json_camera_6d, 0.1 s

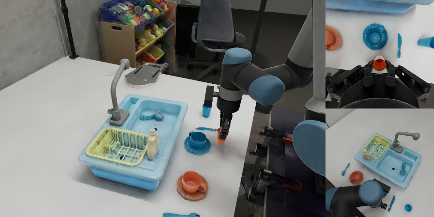R 216 82 853, 0 81 59, 23 -57 79, 37. Camera 642, 0 -81 -59
{"arm": {"position": [0.216, 0.082, 0.853], "rotation": [-0.974, -0.131, 0.184, 0.226, -0.572, 0.788], "gripper": 0.037}}

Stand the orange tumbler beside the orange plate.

{"arm": {"position": [0.188, 0.146, 0.767], "rotation": [-0.976, -0.127, 0.177, 0.218, -0.575, 0.788], "gripper": 0.000}}
